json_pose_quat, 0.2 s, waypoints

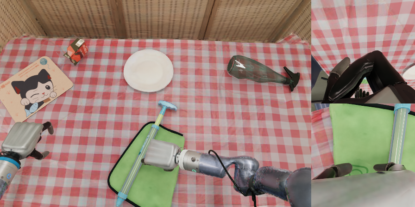R 333 -40 59, -32 5 -95, 28 96 -5, 39, tips -6 91 118, -20 124 143, -26 79 95, -37 81 73, -56 79 71. L 383 309 136, 3 -42 -91, 100 -5 5, 52, tips 16 85 125, 31 131 140, 29 79 81, 42 79 67, 57 78 57. Camera 248 -13 861, 36 -1 -93, 3 -100 3
{"right": {"position": [0.333, -0.040, 0.059], "rotation": [0.165, -0.142, -0.976, 0.000], "gripper": 0.039, "thumb": [-0.006, 0.091, 0.118], "index": [-0.020, 0.124, 0.143], "middle": [-0.026, 0.079, 0.095], "ring": [-0.037, 0.081, 0.073], "little": [-0.056, 0.079, 0.071]}, "left": {"position": [0.383, 0.309, 0.136], "rotation": [0.166, 0.712, 0.668, -0.137], "gripper": 0.052, "thumb": [0.016, 0.085, 0.125], "index": [0.031, 0.131, 0.140], "middle": [0.029, 0.079, 0.081], "ring": [0.042, 0.079, 0.067], "little": [0.057, 0.078, 0.057]}}

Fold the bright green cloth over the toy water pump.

{"right": {"position": [0.301, -0.058, 0.057], "rotation": [0.172, -0.126, -0.977, 0.012]}, "left": {"position": [0.383, 0.309, 0.135], "gripper": 0.058, "thumb": [0.016, 0.086, 0.124], "index": [0.031, 0.130, 0.140]}}
